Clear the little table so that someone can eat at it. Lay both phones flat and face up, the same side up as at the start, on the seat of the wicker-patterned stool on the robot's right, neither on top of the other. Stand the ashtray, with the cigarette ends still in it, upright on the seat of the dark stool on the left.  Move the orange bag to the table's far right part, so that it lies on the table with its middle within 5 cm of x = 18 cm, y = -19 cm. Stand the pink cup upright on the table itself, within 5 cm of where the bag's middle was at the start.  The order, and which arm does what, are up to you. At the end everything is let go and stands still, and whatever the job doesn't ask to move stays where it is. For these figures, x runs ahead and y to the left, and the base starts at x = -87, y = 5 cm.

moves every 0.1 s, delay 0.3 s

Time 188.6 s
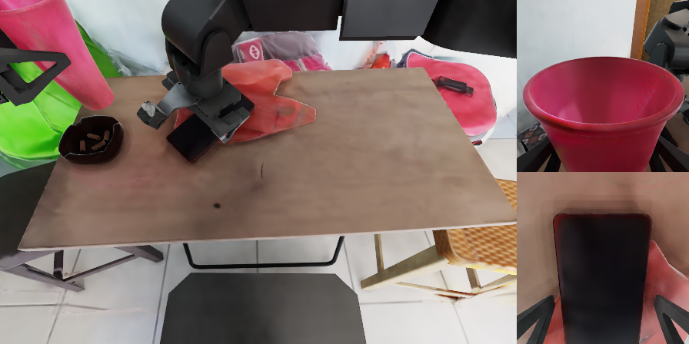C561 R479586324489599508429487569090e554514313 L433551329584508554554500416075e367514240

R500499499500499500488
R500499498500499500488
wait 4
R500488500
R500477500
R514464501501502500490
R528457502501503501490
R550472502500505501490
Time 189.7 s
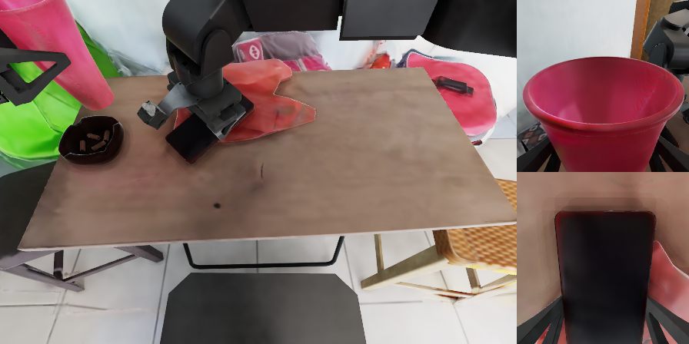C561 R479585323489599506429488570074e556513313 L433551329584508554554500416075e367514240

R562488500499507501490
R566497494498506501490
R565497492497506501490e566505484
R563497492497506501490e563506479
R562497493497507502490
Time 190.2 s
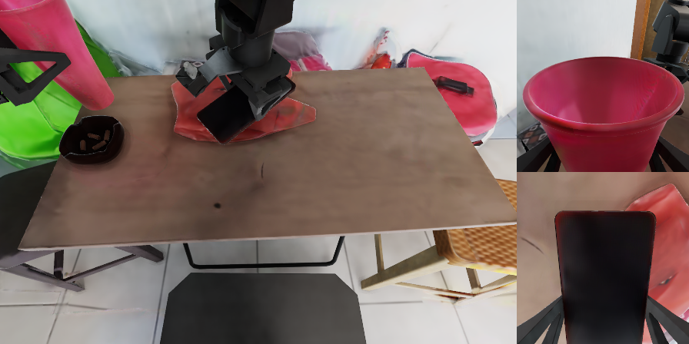C561 R500574324489599506436489576074e575504310 L433551329584508554554500416075e367514240

R561497493498506502490
R561496495498506502490
R561496497499507503490
R562496498499508503490
R562496497499508502490
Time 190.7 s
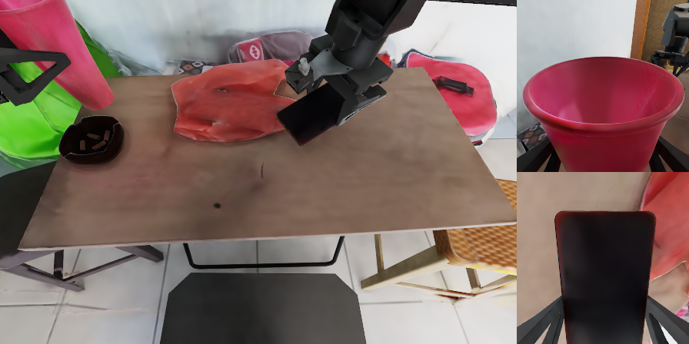C561 R534574322490599502447493584074e606505297 L433551329584508554554500416075e367514240

R562497498499508502490
R561496500499509503490
R565497503499511502490
R566496504499511502490
R565496505500511502490
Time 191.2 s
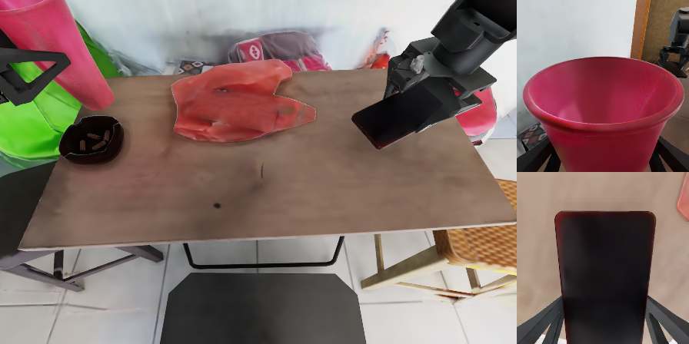C561 R566574318487599499456495590074e628507278 L433551329584508554554500416075e367514240

R566496505500511502490
R566496503499511503490
R566496504500512503490
R565490502500511502490
R563491500500509502490
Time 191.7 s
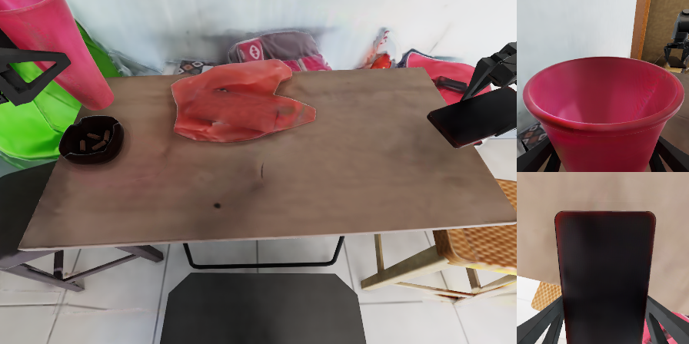C561 R599575317485599497469498595074e639510261 L433551329584508554554500416075e367514240

R561497497498509502490
R558508493499510503490
R560517491499511501490
R551535481498512501490
R541546478499511499490
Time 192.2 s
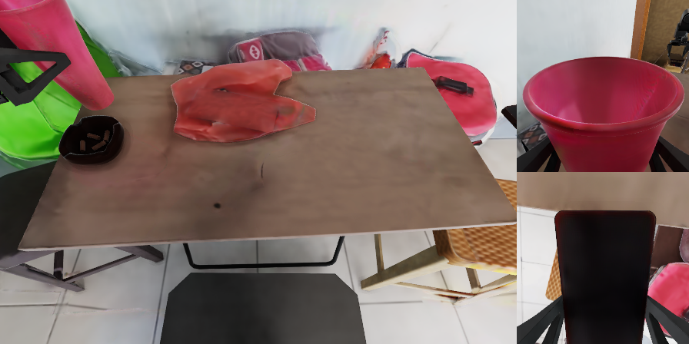C561 R631575317480598498484499599074e641505252 L433551329584508554554500416075e367514240

R524556473498509501490
R518557475499508500490
R515555477500508500490
R515555476500508499490
R517555475499507499490
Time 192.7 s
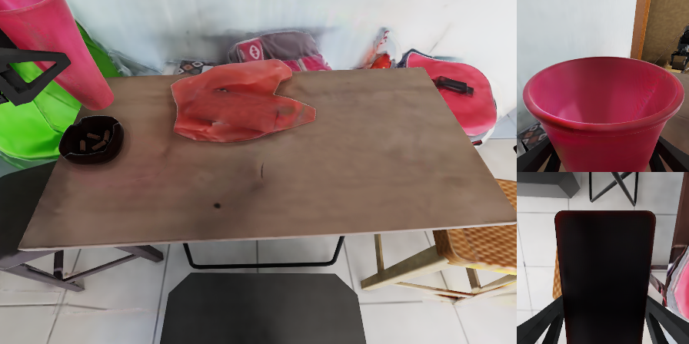C561 R650597307479598500498500600074e643509250 L433551329584508554554500416075e367514240

R517557473498507500490
R517557474498507499490
R513559476498505498490e493537515
R508551486498504498490e491538516
R505544494499503499490
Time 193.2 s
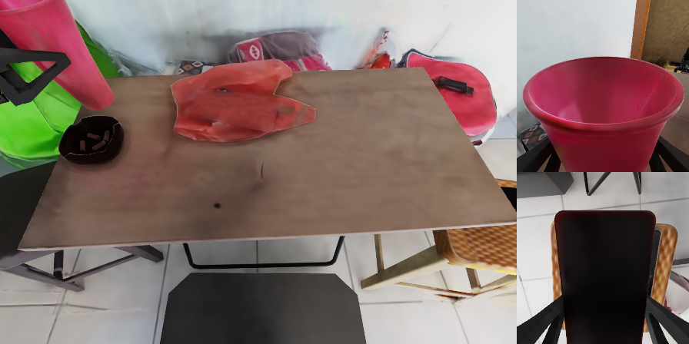C561 R656626295477597504511498599074e643521252 L433551329584508554554500416075e367514240

R503530507
R501524508
R501517505
R502513504
R501511506
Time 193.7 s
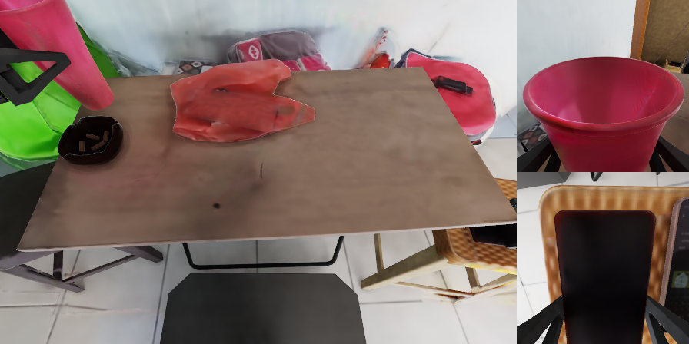C561 R659649288479598502514501599074e638537260 L433551329584508554554500416075e367514240

R500512506
R498508505
R498503505
R499500505
R499500505
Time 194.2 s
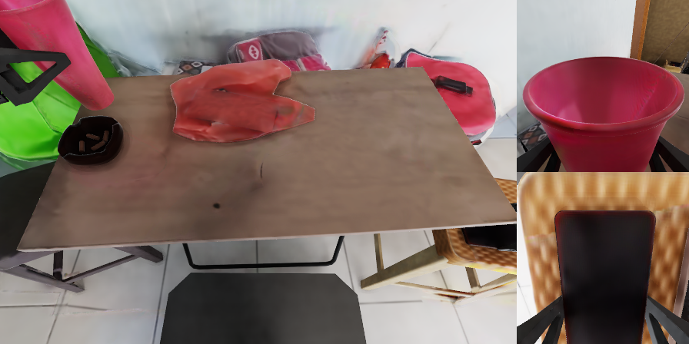C561 R660655288480598502515502599074e635543263 L433551329584508554554500416075e367514240

R499500505
R498501504
R497501503
R498500501
hold
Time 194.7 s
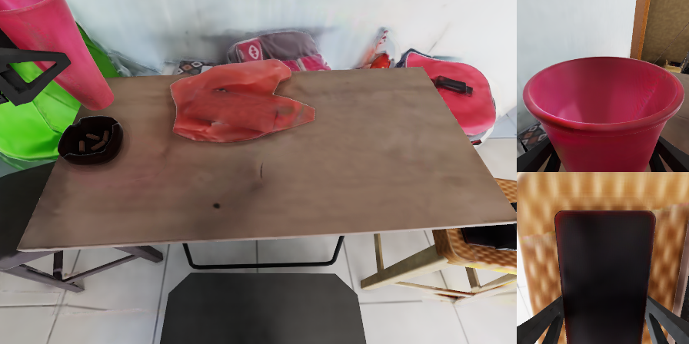C561 R660655289480598502515501599074e635544264 L433551329584508554554500416075e367514240

hold
hold
R500497500500500500525
R500494500500500500525
R499493500501500501518
R499493499
